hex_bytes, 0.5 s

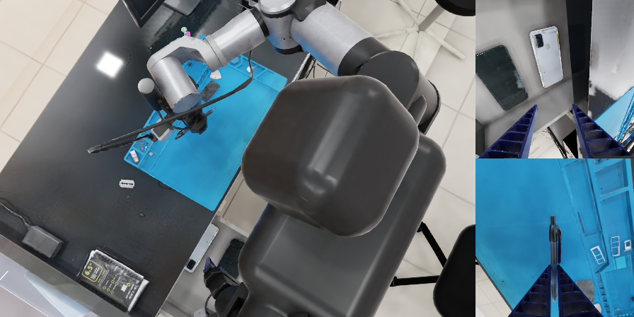R -122 1025 280, 0 99 -11, -66 9 75, 10. L -64 1085 -111, -36 84 41, -65 -54 54, 51. Camera 1089, 0 99 17, 100 0 0

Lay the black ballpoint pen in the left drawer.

9965ED85D9C88A0AA2F86716AEC81266F6B3A89966
